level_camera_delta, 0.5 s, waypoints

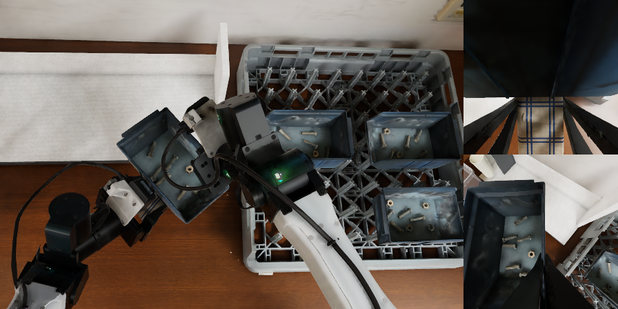R 23 711 247, -42 82 38, 74 7 67, 3. L -60 795 198, 69 36 62, 67 0 -75, 62. Camera 953, 10 94 33, 99 -10 0

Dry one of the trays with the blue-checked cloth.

R500500500500500500497 L547499440500498499484
